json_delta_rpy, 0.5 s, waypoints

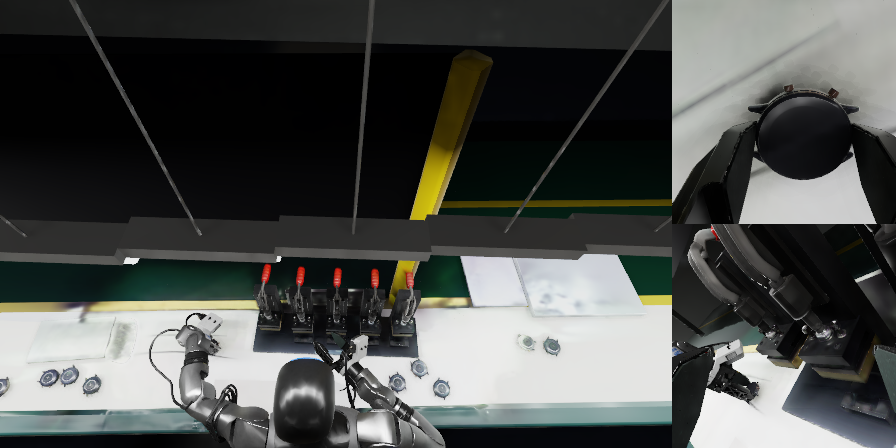R 235 -22 186, 75 66 -2, 48 -56 -67, 81. L 267 348 19, 13 -9 -99, -50 -86 1, 50. Camera -84 -42 1213, 57 -1 -82, -1 -100 1

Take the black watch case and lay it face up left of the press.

{"right": {"position": {"x": 0.0, "y": 0.1, "z": 0.2}, "rotation": {"roll": 0.1, "pitch": 0.0, "yaw": 0.0}}, "left": {"position": {"x": 0.6, "y": -0.7, "z": -7.7}, "rotation": {"roll": -0.1, "pitch": -0.1, "yaw": 0.0}, "grip": 0.48}}
